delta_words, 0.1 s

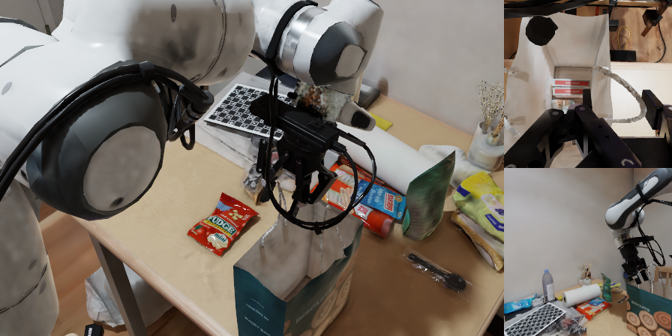R 45 662 555, -33 87 -38, -77 -1 64, 52. Camera 971, 0 72 70, 100 0 0

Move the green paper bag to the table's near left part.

R right 1 down 14 tipaway 0 open 1
